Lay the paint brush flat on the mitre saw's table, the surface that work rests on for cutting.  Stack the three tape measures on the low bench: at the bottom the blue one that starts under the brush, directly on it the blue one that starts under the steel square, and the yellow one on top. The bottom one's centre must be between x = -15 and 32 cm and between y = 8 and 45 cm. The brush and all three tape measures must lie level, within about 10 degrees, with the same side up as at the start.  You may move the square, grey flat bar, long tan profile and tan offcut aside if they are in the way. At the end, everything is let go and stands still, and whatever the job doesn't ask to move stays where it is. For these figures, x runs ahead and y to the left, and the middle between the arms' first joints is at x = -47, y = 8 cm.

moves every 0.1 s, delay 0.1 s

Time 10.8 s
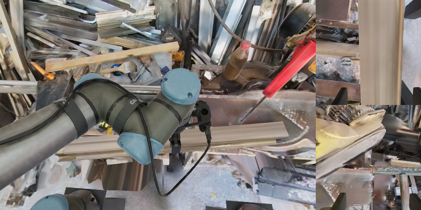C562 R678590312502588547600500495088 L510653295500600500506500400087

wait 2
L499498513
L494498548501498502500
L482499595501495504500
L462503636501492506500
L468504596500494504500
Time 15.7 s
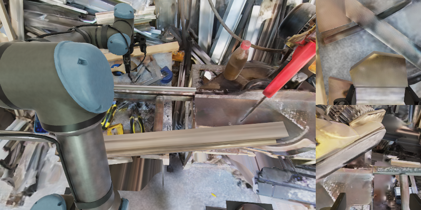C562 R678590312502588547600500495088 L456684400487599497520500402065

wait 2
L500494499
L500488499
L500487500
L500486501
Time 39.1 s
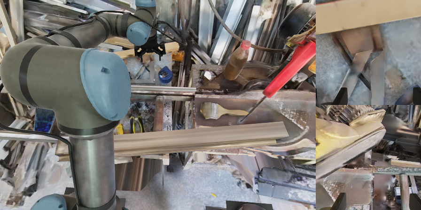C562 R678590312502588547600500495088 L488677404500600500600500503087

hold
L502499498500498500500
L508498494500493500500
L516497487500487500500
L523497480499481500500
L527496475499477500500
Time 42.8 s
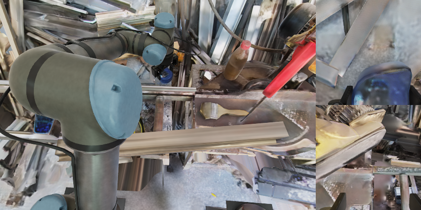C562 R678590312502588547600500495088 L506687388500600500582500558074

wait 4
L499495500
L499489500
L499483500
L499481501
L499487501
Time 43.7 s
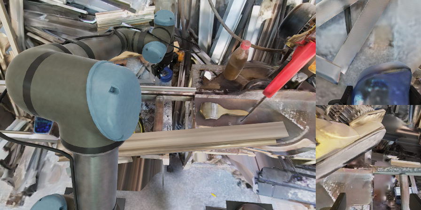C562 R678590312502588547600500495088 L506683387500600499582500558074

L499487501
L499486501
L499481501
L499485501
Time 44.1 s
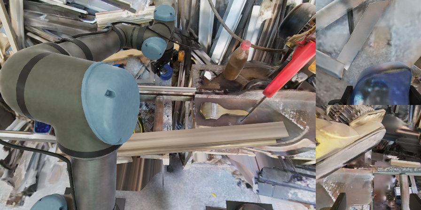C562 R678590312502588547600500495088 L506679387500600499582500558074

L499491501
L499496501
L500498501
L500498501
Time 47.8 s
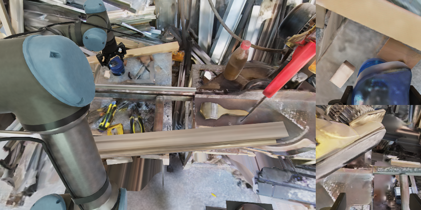C562 R678590312502588547600500495088 L443679400500600500582500558074

L499503500
L499501500500500500514
L499501500500500500514
L499500500500500500514
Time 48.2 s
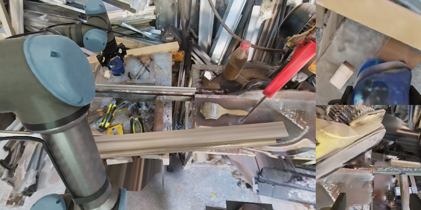C562 R678590312502588547600500495088 L443680400500600500582500558080

L499500500500500500508
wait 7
L500494500
L500488500
L500483501
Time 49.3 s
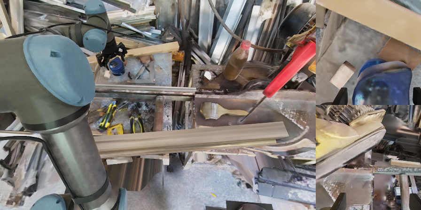C562 R678590312502588547600500495088 L442679400500600500582500558087

L500483501
L500483501
L500482501
L500481501
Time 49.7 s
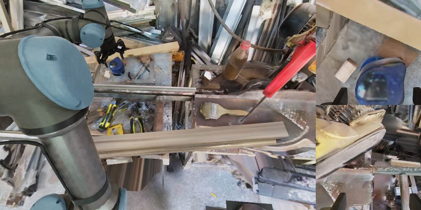C562 R678590312502588547600500495088 L442673400500600500582500558087

L500486501
L500493501
L500498501
hold
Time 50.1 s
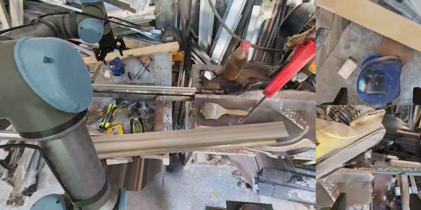C562 R678590312502588547600500495088 L442670400500600500582500558087

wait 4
L501494489500501500500
L503482460498504500500
L507470420496507499500
L510467388495510498500
L511474377495511498500
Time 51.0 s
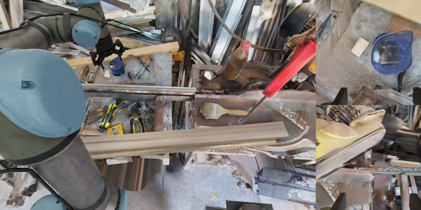C562 R678590312502588547600500495088 L444663382501600497585501553087

L510486389496510498500
L507495423497507498500
L504500464498503499500
L502501490
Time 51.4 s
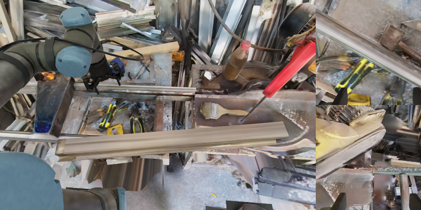C562 R678590312502588547600500495088 L447657346503600492590501543087

hold
hold
hold
L502510480498505499500
L505530436493515497500
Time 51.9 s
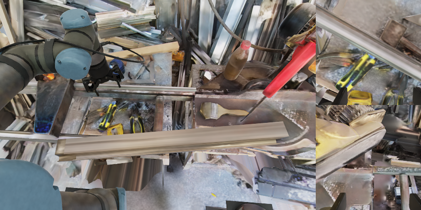C562 R678590312502588547600500495088 L447658344503600491591501542087

L509548396490524495500
L508545403490522495500
L504524447495512498500
L501506486499503500500
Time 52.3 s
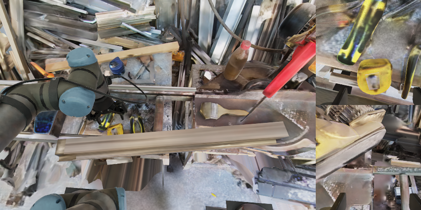C562 R678590312502588547600500495088 L450672313504598479598500518087

hold
hold
hold
hold
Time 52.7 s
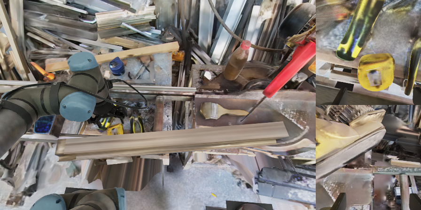C562 R678590312502588547600500495088 L450672313504598480598500519087

L500507499
L500512498500501500500
L499517497
L499516497
L499512498
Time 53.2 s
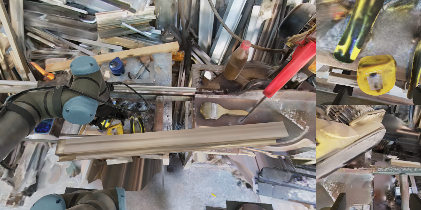C562 R678590312502588547600500495088 L449677313504598480598500518087

L500512498499501500500
L499513498
L500516497
L499514497
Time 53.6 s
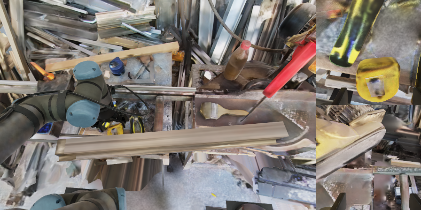C562 R678590312502588547600500495088 L449681312503598479599500517087

L500512497500501500500
L499509498
L500509498
L500509498
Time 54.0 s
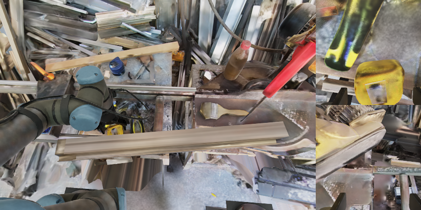C562 R678590312502588547600500495088 L449685311503598479599500516087

L500507498
L500503499500500500460
L500501500500500500460
L500500500500500500460
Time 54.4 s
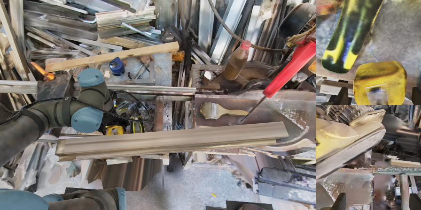C562 R678590312502588547600500495088 L449687311503598479599500516070

L500500500500500500460
L500500500500500500460
L500500500500500500460
L500500500500500500460
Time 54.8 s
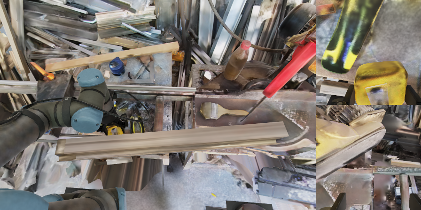C562 R678590312502588547600500495088 L449687311503598479599500516069

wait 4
L499494501
L499488502
L499486504
L499486504
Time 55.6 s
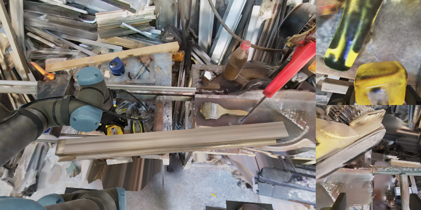C562 R678590312502588547600500495088 L449684311503598479599500516069

L499485504
L499488503
L499494502
hold
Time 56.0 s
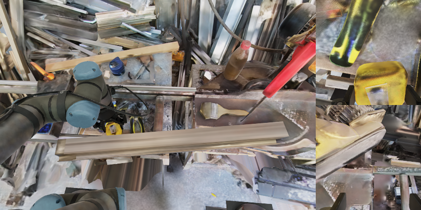C562 R678590312502588547600500495088 L449680312503598479599500516069

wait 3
L499494509
L498477529
L496456553
L495439567
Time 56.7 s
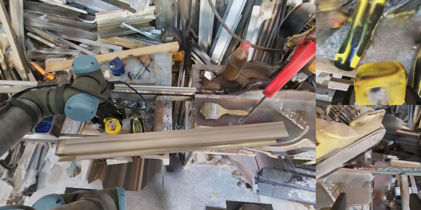C562 R678590312502588547600500495088 L449675318503598479599500516069

L495433568
L496439558
L498458538
L500481516
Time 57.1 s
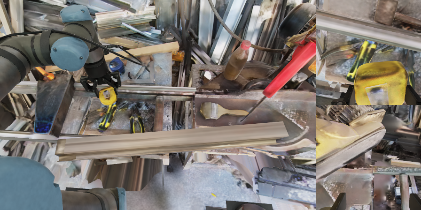C562 R678590312502588547600500495088 L447652341503598480599500516069

L501496503
hold
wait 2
L500500508
L498499528
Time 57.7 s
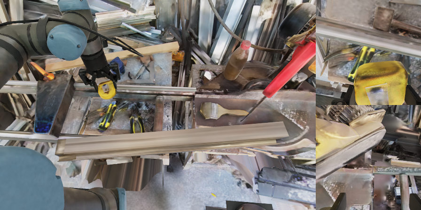C562 R678590312502588547600500495088 L447649344503598479599500516069

L495499557
L493503580
L493510593
L493517594
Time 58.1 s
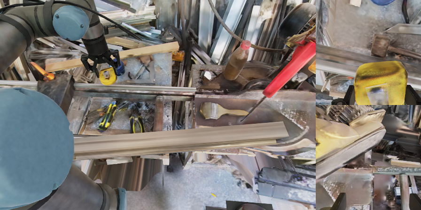C562 R678590312502588547600500495088 L445650369503598479599500516069

L494522586
L495522569
L497517544
L499509519
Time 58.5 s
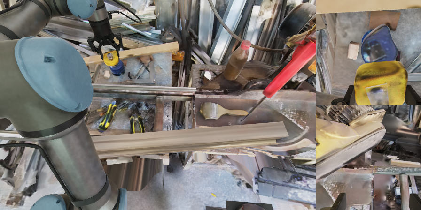C562 R678590312502588547600500495088 L443658396503598479599500516069

L500503504
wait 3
L500505502
L499511505
L499516506
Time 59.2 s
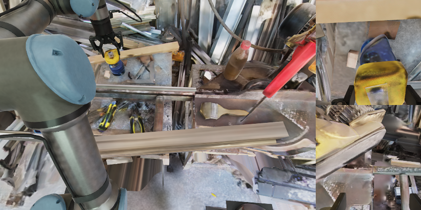C562 R678590312502588547600500495088 L443660397503598479599500516069

L499512505
L499511503
L499513503
L499516503
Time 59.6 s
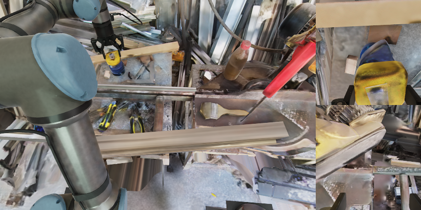C562 R678590312502588547600500495088 L443664399503598479599500516069

L499515503
L499512501
L499510500
L499508499
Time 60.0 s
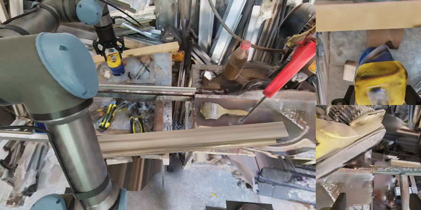C562 R678590312502588547600500495088 L443669400503598479599500516069

L499506500
L499503500
L499502500
L499501500500500500519
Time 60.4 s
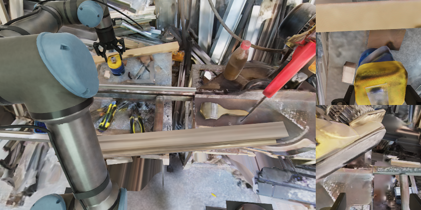C562 R678590312502588547600500495088 L443670400503598479599500516069

L499501500500500500519
L500501500500500500519
L500501500500500500512
hold
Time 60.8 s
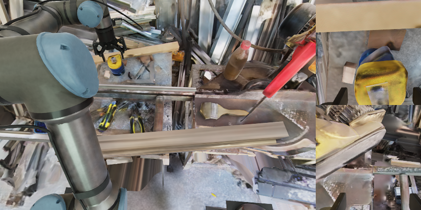C562 R678590312502588547600500495088 L443670400503598479599500516087

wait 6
L500494500
L500488500
L500482500
L500481501
L500481501
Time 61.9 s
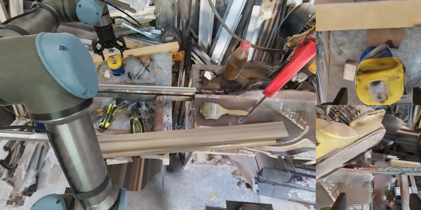C562 R678590312502588547600500495088 L443666399503598479599500516087

L500481501
L500480500
L500485500
L500491500
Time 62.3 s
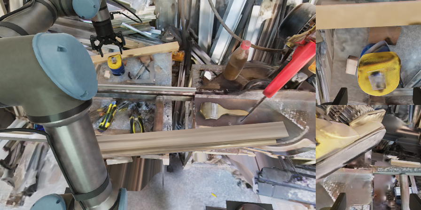C562 R678590312502588547600500495088 L443661399503598479599500516087

L500496501
L500497501
L500497501
L500498500
hold
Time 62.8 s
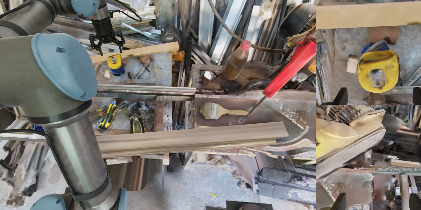C562 R678590312502588547600500495088 L443660399503598479599500516087

hold
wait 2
L500485502
L500451503
L500419502
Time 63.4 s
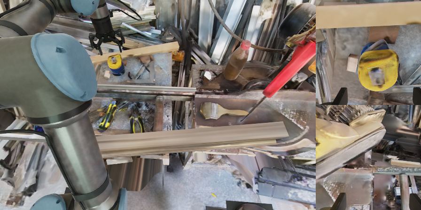C562 R678590312502588547600500495088 L443657400503598479599500516087

L500423498
L500458498
L500489499
hold
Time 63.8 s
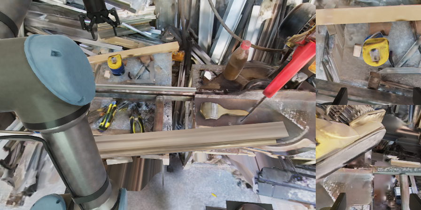C562 R678590312502588547600500495088 L443635399503598479599500516087

hold
hold
hold
hold
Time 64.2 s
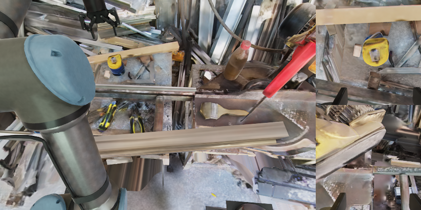C562 R678590312502588547600500495088 L443635400503598479599500516087

hold
hold
hold
hold
